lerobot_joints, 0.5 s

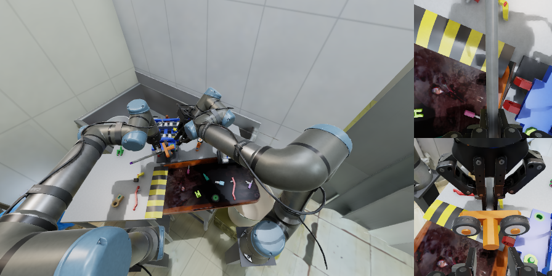R joints -54 -102 -99 -61 131 -76, 447 71 273, -30 62 -73, 91 41 -2, 38. L joints -88 -78 -115 -75 86 248, 405 166 235, 2 -5 -100, 92 40 0, 13. Camera -92 -51 951, 63 -4 -77, -4 -100 2
{"right_j1.pos": -54.3, "right_j2.pos": -101.7, "right_j3.pos": -99.0, "right_j4.pos": -61.3, "right_j5.pos": 131.4, "right_j6.pos": -75.7, "right_grip.pos": 43, "left_j1.pos": -88.0, "left_j2.pos": -78.5, "left_j3.pos": -115.4, "left_j4.pos": -75.3, "left_j5.pos": 85.6, "left_j6.pos": 248.3, "left_grip.pos": 15}

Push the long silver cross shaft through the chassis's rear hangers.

{"right_j1.pos": -52.9, "right_j2.pos": -102.2, "right_j3.pos": -101.0, "right_j4.pos": -56.8, "right_j5.pos": 131.0, "right_j6.pos": -73.8, "right_grip.pos": 43, "left_j1.pos": -87.8, "left_j2.pos": -78.4, "left_j3.pos": -115.6, "left_j4.pos": -74.9, "left_j5.pos": 85.3, "left_j6.pos": 248.4, "left_grip.pos": 0}
